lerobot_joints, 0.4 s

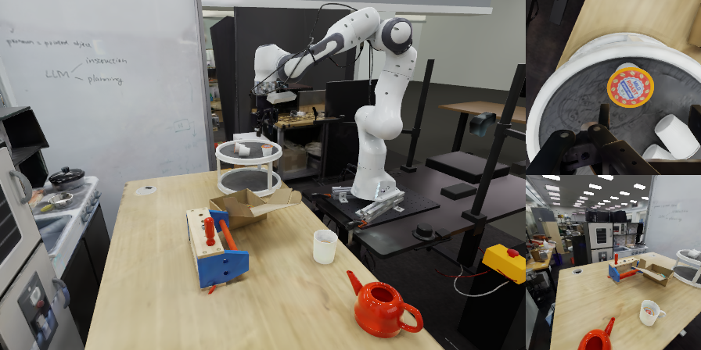R joints -13 -16 -10 -133 -3 119 45, 431 -182 278, 1 -1 -100, 92 39 0, 70. Camera 904 944 610, -35 -85 -39, -92 38 0
{"j1.pos": -12.7, "j2.pos": -15.5, "j3.pos": -9.6, "j4.pos": -133.2, "j5.pos": -3.3, "j6.pos": 119.4, "j7.pos": 45.5, "grip.pos": 79}

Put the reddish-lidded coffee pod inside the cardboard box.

{"j1.pos": -12.8, "j2.pos": -17.0, "j3.pos": -10.2, "j4.pos": -133.7, "j5.pos": -3.5, "j6.pos": 117.6, "j7.pos": 42.9, "grip.pos": 79}
